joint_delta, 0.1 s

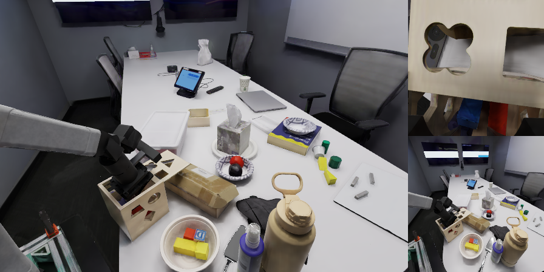R joints 25 94 53 -29 -1 22, 271 148 75, 31 16 -94, 8 -99 -15, 37. Camera 135 -328 561, 60 60 -52, 69 -72 -4

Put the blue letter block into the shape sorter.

R499476532452502500501
